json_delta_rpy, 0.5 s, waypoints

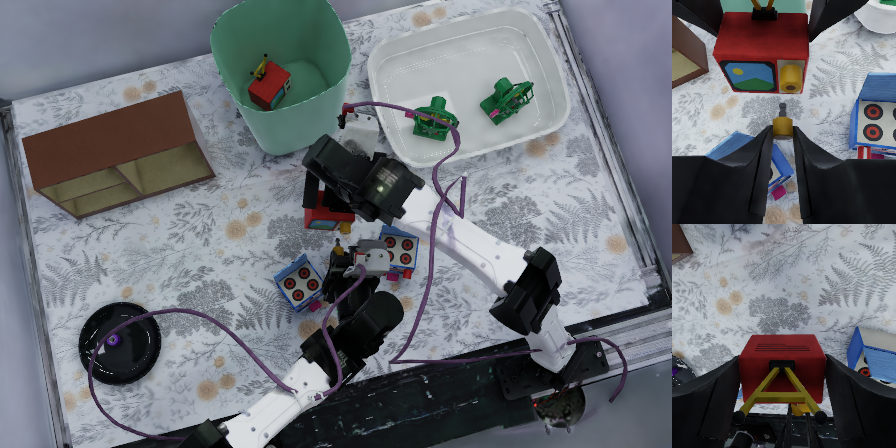R 378 2 188, 45 11 -89, -28 -92 -26, 76. L 279 18 165, 92 -15 -36, -25 -93 -26, 17. Camera 57 88 1387, 22 -6 -97, -27 -96 0

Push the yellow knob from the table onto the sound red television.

{"right": {"position": {"x": 0.2, "y": 0.1, "z": 0.2}, "grip": 0.38}, "left": {"position": {"x": 3.0, "y": -9.7, "z": -1.5}, "rotation": {"roll": 0.7, "pitch": 0.8, "yaw": -1.6}, "grip": 0.00}}
